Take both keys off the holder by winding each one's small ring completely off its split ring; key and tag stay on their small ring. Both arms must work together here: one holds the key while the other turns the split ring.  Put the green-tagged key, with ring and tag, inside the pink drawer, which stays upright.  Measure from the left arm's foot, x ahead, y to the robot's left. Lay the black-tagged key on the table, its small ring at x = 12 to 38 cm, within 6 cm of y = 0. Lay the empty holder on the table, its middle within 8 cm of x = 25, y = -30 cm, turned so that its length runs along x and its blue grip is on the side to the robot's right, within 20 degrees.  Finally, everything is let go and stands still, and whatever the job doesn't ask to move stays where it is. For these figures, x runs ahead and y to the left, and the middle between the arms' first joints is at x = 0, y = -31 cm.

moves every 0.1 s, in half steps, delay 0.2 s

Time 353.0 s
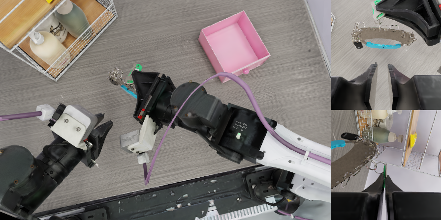C580 R481627291416538539470408524004 L470626269552541575582499443016

L500496502
hold
hold
hold
hold
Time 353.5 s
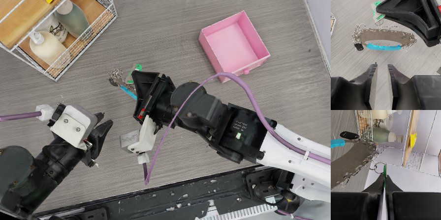C580 R481627291416538539470408524004 L470626269552540575582500443016

hold
hold
hold
hold
hold
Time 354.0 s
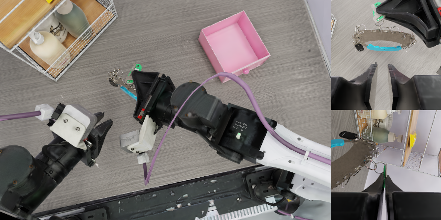C580 R481627291416537539470408524004 L470625269552540575582500443016

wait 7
R502530500498500498497
R502562500497500495497
R502580500497500493497
R506614499493500486497
R508628500492500482497
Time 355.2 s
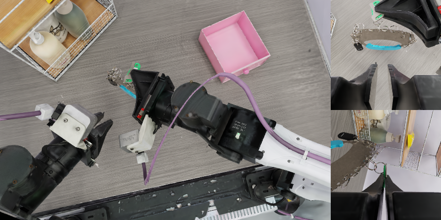C580 R481626291415535539472407523004 L470625269552540575582500443016

R508602500493500486497
R510594500495500487497
R512590502495500487497
R513592505495500485497
R518598504492498482497
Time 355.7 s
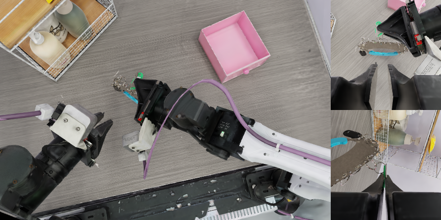C580 R481643292418543538465410526004 L470626269552540575582499443016

R525588509490498478497
R529576516489500475497
R535568526486500470497
R540570531483498466497
R544578534480498461497
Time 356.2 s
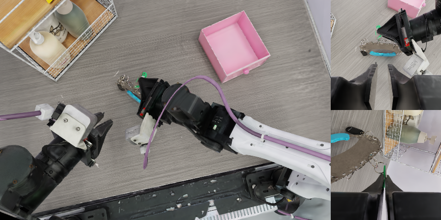C580 R482653295421548538461413529004 L470626269552540575582499443016

R549590531477496456497
R550606525473496451497
R553612521471496451497
R554618517468496450497
R555620512466494450497
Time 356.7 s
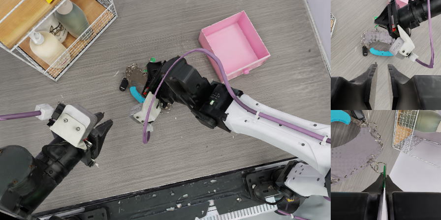C580 R487658308430559539451419534004 L470626269552540575582499443016

R552618505466494450497
R550612496467494452497
R545592483472494459497
R543582478473496464497
R541574478474498468497
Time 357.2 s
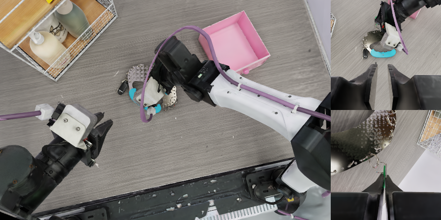C580 R492672318445576534437435543004 L470626269552540575582499443016

R539570482476498470497
R541570478478498469497
R544566475478500469497
R544562475478500469497
R542560474478500471497
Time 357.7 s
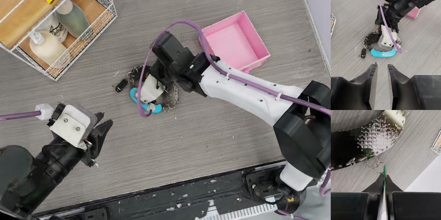C580 R493679320453583528430445546004 L470626269552540575582499443016

R545562473478500471497
R547562471479500473497
R545558469479500475497
R542552468480498477497
R540544467482498478497
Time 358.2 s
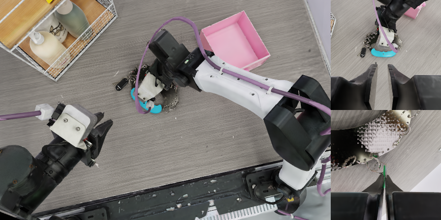C580 R494683322458587526428450548004 L470626269552540575582499443016

R538542465484498480497
R538540465484498480497
R536542465484498480497
R536540467483498482497
R531536468485500485497
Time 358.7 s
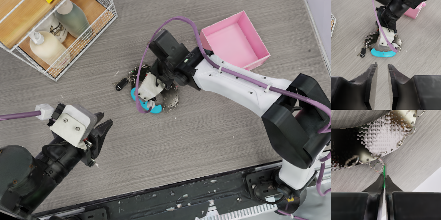C580 R495684322459588526427452549004 L470626269552540575582499443016

R526528473486500487497
R521520480489500492497
R515514487493500494497
R508510491
R504508493
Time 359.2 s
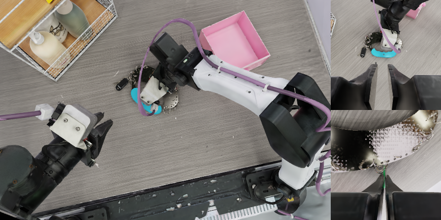C580 R498688319465591520424460551004 L470626269552540575582499443016

R501506496
hold
hold
R496498501
R496498501
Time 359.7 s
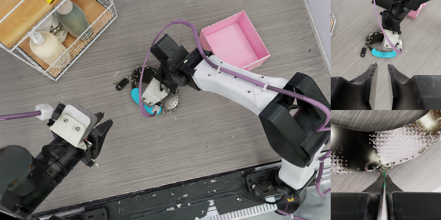C580 R500689318467592519423462551004 L470626269552540575582499443016

R496498501
R496498501
R496498501
R496498501
R495496503
R497496504
R497496504
R497496504
R497496504
R498498502
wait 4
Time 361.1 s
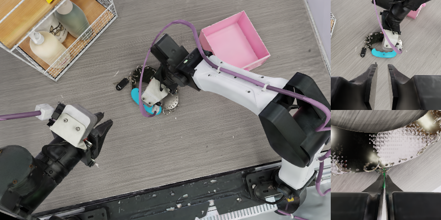C580 R499689318466592519423461551004 L470626269552540575582500443016

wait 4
R502494500500500500540
R502490500500500500540
R500478500496508497540
R499466496491514496510
R497454493487522493506
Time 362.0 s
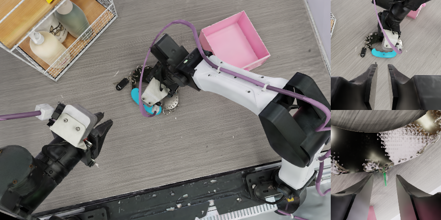C580 R499689318466592519423461551040 L470625269552540575582500443016

R497446495483528492500
R499458484479538492500
R502472470476544489500
R501484457474550486500
R494484450474554486500
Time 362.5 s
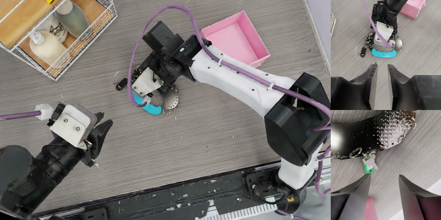C580 R497680320467593518431464563050 L470625269552540575582500443016

R491482447476556487500
R491480445476558487500
R491482445478558487500
R491484445478560487500
R493488445478560487500
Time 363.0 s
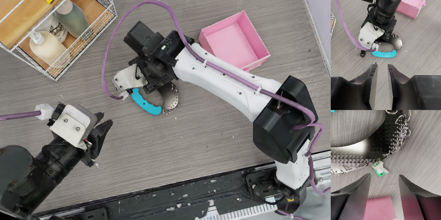C580 R493677313475596514451475584050 L470625269552540575582500443016

R495490446478560487500
R498492451480558488500
R500494451484558488500
R500494453486558489500
R497494454488556489500
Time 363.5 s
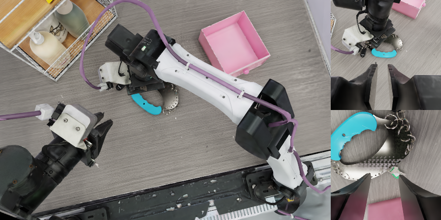C580 R489676306481598509480487597050 L470625269552540575582500443016

R495494458489556492500
R494494460489556492500
R496496460489556492500
R494496462491556492500
R494498462491556492500
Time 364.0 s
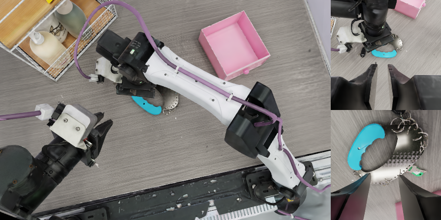C580 R487677300486599506510495599050 L470625269552540575582500443016

R494500462491556492500
R493500466491552492500
R496502469493548492500
R498500473493540492500
R499502473495538493500
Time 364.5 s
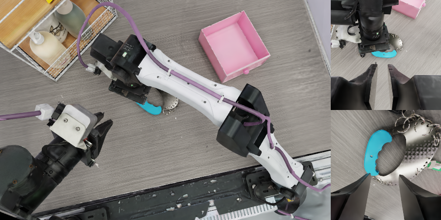C580 R484678296489599504540501592050 L470625269552540575582500443016

R497502475495536493500
R496504472495536493500
R497502477495526493500
R500498482497518493500
R501492486499510494500
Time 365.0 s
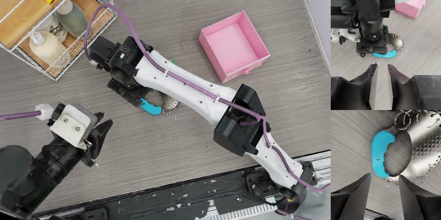C580 R483680293491600503559503581050 L470625269552540575582500443016

R502490488501506496500
R502490488
R502490488
R502490490
R504492493
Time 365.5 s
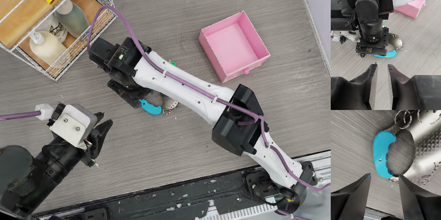C580 R483681292492600502563503577050 L470625269552540575582500443016

R502492498
R501494504
R501494506
R499494504
R499496504
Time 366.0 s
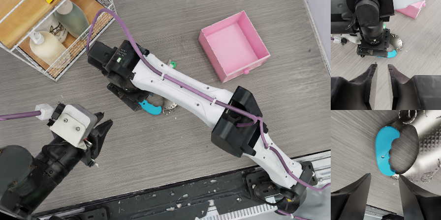C580 R484680290494600502564502577050 L470625269552540575582500443016

R500498502
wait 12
R496516501498500498492
R494532499495500493492
R494534499495500493494
R494546499492500490500
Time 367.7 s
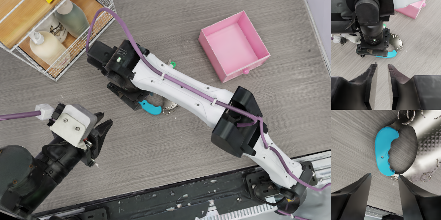C580 R483680291494600503564502577045 L470625269552540575582500443016

R504558493489500485500
R504556491489500485500
R509552488489500485500
R511544488488500487500
R509540488490500488500
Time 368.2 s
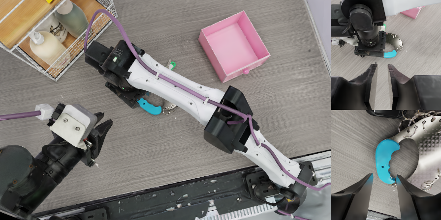C580 R481684292495600502564502577042 L470625269552540575582500443016

R506542489490500488500
R509544488488500487500
R509542488490500488500
R513540486490500488500
R513532486492500490500
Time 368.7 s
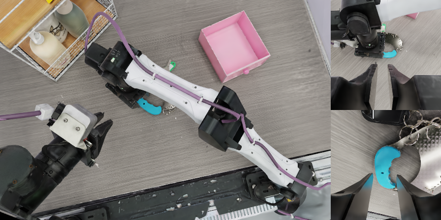C580 R481687292497600501564501577042 L470625269552540575582500443016

R511528488491500492500
R509528488491500492500
R511528486492500490500
R513528486492500490500
R511528488492500490500
R508526489493500492500
R506518491495500495500
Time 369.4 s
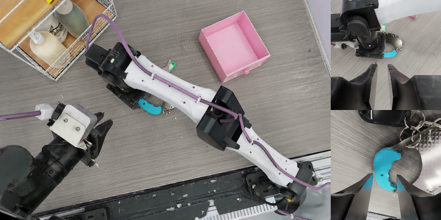C580 R481689292499600499564501577042 L470625269552540575582500443016

R504506493
R503502495
R503502495
R503502495498500500460
R503502495498500500460
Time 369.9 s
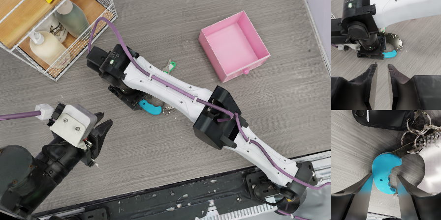C580 R482692292501600498564501577042 L470625269552540575582500443016

R503502495498500500470
R501502494498500500472
R503502495498500500472
R503502496498500500472
R503502496
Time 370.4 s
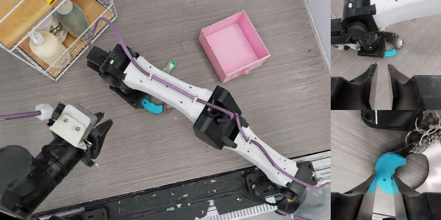C580 R482692291501600498564501577028 L470625269552540575582500443016

R503502495
R503502495
R503502496
R501502496
R501502496
R501502496
R501502496
R503486496500496500490 L500500500500500500518
R505470497500492502490 L500500500500500500518
R509450498502488502490 L500500500500500500512
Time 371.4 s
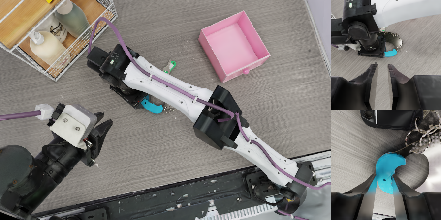C580 R482692291501600497564501577028 L470625269552540575582500443019

R513432499503486505490
R520410502505472507490
R525388507508462510490
R533370517514452513490
R542362525515448515490
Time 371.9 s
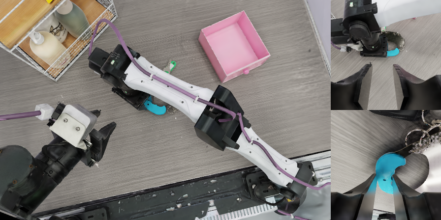C580 R484691290504600495560502580028 L470625269552540575582500443034

R535386526514458513490
R539396531516458512490
R545408530514456511490
R557414530513450507490 L500506502503506495500
R554408536514444509490 L499512504508512491500
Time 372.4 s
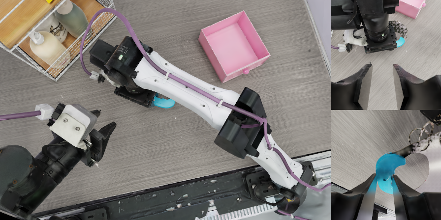C580 R491675289500600496536503593028 L470625269552540575582500443034

R549406539514442509490 L498526508510518490500
R554412534513440507490 L503544507513526488500
R557422530512440502490 L508552510515532489500
R558428526512438501490 L510554512519534488500
R551432527512438501490 L513554515521536488500
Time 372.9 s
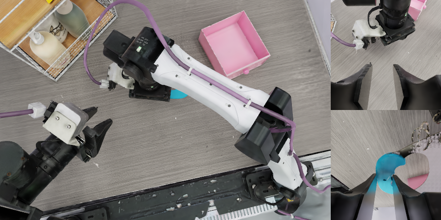C580 R501666291500600497506503600028 L467630272556536575581497441034

R546436526514438503490 L515556517521536486500
R541442527512442502490 L515554517521536486500
R537446526512446502490 L513548517523536487500
R533448529512448502490 L517538516523538487500
R531450527512450502490 L519532514523538487500
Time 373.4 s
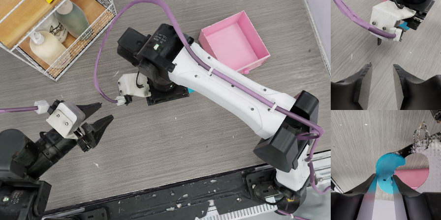C580 R508661292502600495476505597028 L465642276566528570573495432034

R530450525510450502490 L528528512521538486500
R528450522510452502490 L532530511521538486500
R524454521510452500490 L538530512519536488500
R520456521510452500490 L540532513515534485500
R516460520510464502490 L543528511513532486500
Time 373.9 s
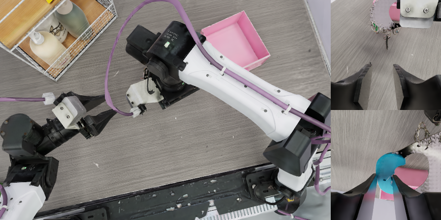C580 R513658293503600494448507585028 L467652283580516558559496420034

R512460519512476502490 L541518511513530486500
R511462517512488502490 L541506509515526489500
R511460517511492504490 L541492509515524489500
R511460517511496504490 L538492504512522492500
R511462517511496504490 L533496501508518493500
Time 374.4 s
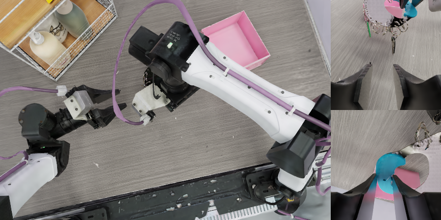C580 R514658294505600494435508575028 L471660288587507548549496413034

R509464514511498504490 L529500498503516495500
R505472513509500504490 L527506498501516494500
R500486508 L527508498499516494500
R496496507 L527510498499514496500
R493500505 L524506493497512495500
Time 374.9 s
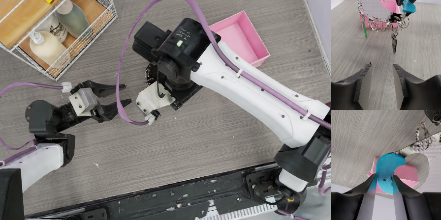C580 R516653295504600498433504574028 L475660291590502543543500410034

R493500505 L521502490496510497500
R493502503 L515502489496508497500
R495504503 L515504489494508499500
R496506501 L513506486494508499500
R496506501 L513508488492508498500
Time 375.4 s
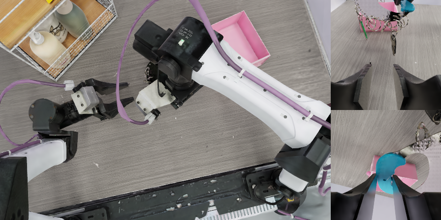C580 R515652296503600499433503574028 L476660292591500540540502409034

R496506501 L513508488492506498500
R496506501 L508508491494504499500
R496506501 L505506495
R498506502 L500504498
R498506500
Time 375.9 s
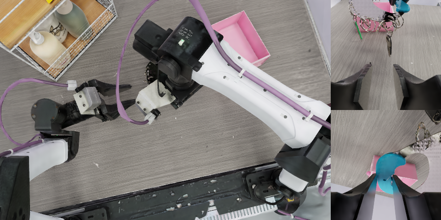C580 R515652296503600500433502574028 L478660290593500537537499407034

R500506500
R498506500
R500506500
R500504500
hold
hold
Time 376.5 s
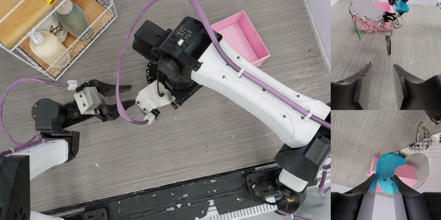C580 R515653296504600499433503574028 L478661290593500537537498407034

hold
L516498501
L533496501
L546494504
L545492509
L528492514
L518490520500492500500
L516492522500492500500
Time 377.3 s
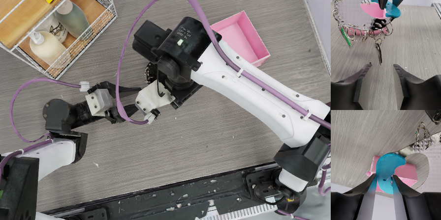C580 R515653296504600499433503574028 L485661288594500534534498406034

L518490520502494500500
L515492517
L513494517
L513496517
L514496519
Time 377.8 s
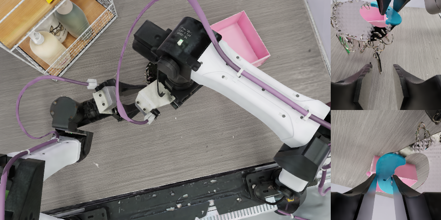C580 R515653296504600499433503574028 L489660290594500535535499406034

L517498518
L509500516
L505502513
L499502512
L499500512
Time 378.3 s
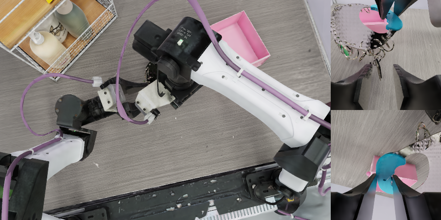C580 R515653296504600499433503574028 L492659291594500535535499406034

L499500512
L499500512
L500500510
L501500504
L500500502
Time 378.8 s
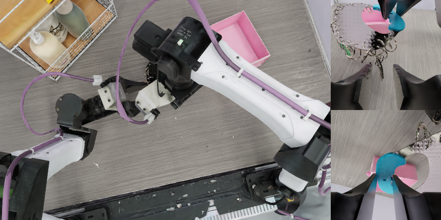C580 R515653296504600499433503575028 L492659292593500536536498407034

hold
hold
hold
hold
L502496502
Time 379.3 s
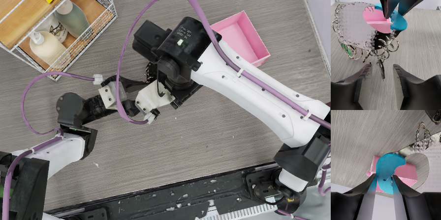C580 R515653296504600499433503575028 L492660292593500537537498407034

L505494503
L509494506
L511494506
L507496504
L504498501
hold
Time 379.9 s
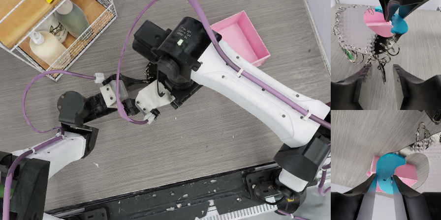C580 R515653296504600499433503575028 L493659293593500537537499407034

hold
hold
hold
L500500498500500500466
L500500498500500500466
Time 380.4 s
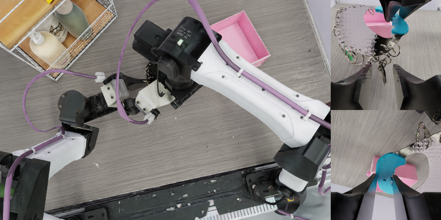C580 R515653296504600499433503575028 L493659294593500537537499407034

L500498500500500500479
hold
hold
hold
hold
